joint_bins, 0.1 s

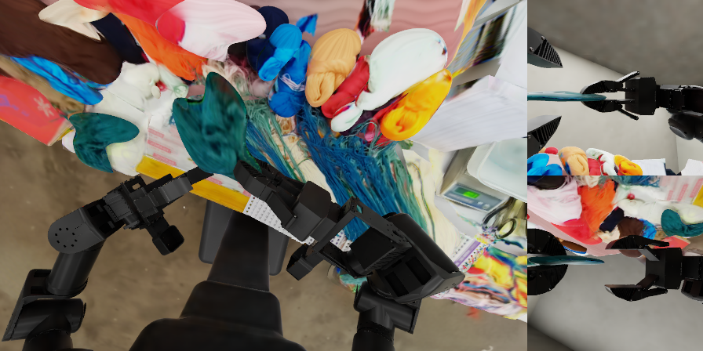R joints -20 -24 12 -120 47 -49 46, 394 35 385, 33 92 -24, -25 32 91, 8. L joints 24 39 1 -123 -55 -32 23, 357 111 360, 59 -71 39, 23 -31 -92, 60. Camera 475 17 745, -24 -4 -97, 21 -98 -1

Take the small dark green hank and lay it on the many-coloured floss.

131 128 126 128 128 129 125 0 128 128 128 128 128 128 128 161
